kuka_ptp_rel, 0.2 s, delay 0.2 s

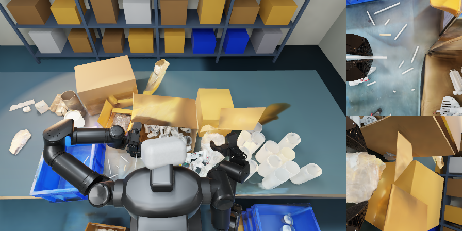R joints 18 -8 -28 -154 19 70 59, 385 -342 216, 81 19 -56, 26 -96 5, 92. L joints 66 124 55 -136 166 13 72, 291 167 176, 5 7 -100, -8 -99 -7, 4. Camera -189 -20 1315, 56 -3 -82, -3 -100 2

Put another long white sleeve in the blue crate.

L: PTP_REL {A1 -4.89, A2 -7.88, A3 0.03, A4 1.69, A5 -1.87, A6 9.03, A7 2.56}
L: GRIP(0.0)
